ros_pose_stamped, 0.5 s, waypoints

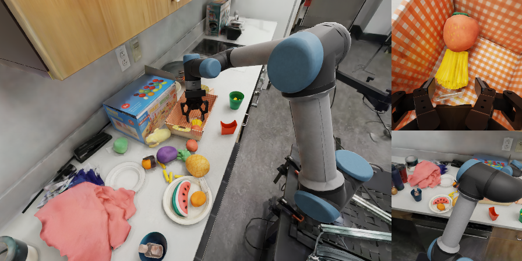R 598 -122 33, -22 37 -90, 86 51 0, 60. Camera 342 486 685, 26 -62 -74, -92 -39 0
pose: {position: {x: 0.5981, y: -0.1216, z: 0.0335}, orientation: {x: -0.484, y: -0.847, z: -0.107, w: 0.191}}
gripper: {position: 0.0600}

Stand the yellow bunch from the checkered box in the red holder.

pose: {position: {x: 0.5918, y: -0.1218, z: 0.0361}, orientation: {x: -0.501, y: -0.837, z: -0.111, w: 0.189}}
gripper: {position: 0.0199}
